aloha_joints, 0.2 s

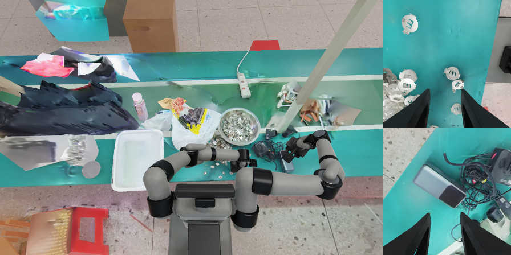R joints -51 88 -61 -84 -35 -52 -43, 304 -489 200, -1 0 -100, 71 70 -1, 33. L joints -39 -26 -90 -61 36 76 -8, 273 -204 47, 2 1 -100, -100 0 -2, 34. Camera -159 29 1352, 48 2 -88, 0 -100 -2
[-0.682, -0.449, -1.567, -1.061, 0.624, 1.331, -0.142, 0.37, -0.892, 1.541, -1.059, -1.472, -0.614, -0.907, -0.754, 0.37]

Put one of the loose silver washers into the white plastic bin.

[-0.657, -0.466, -1.589, -1.020, 0.606, 1.297, -0.161, 0.38, -0.892, 1.541, -1.059, -1.472, -0.614, -0.907, -0.754, 0.37]
